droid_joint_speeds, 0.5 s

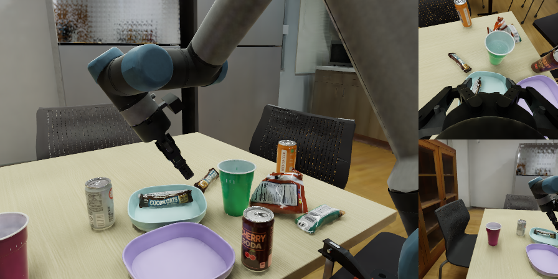R joints -182 -57 99 -119 -120 115, 569 -6 117, -21 -49 -85, -92 39 1, 84. Camera 17 401 389, 72 -63 -28, -66 -75 0

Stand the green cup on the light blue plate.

[0.08, 0.02, 0.14, 0.12, -0.34, 0.20, 0.00]
